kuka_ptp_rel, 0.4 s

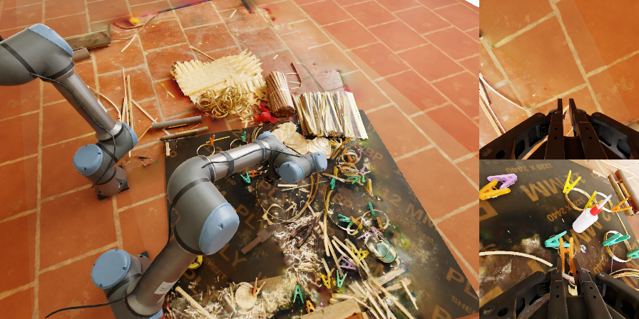R joints -78 -137 -68 -92 126 -164, 637 -68 48, -49 50 -72, 35 86 37, 17. L joints 30 -105 -80 -85 90 -121, -183 812 278, 0 0 -100, -86 50 0, 12. Camera 311 -507 1051, 23 47 -85, 89 -45 0

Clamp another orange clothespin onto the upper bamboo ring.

R: PTP_REL {A1 4.57, A2 14.66, A3 -16.64, A4 15.59, A5 -2.35, A6 -1.87}
R: GRIP(0.0)
L: GRIP(11.3)
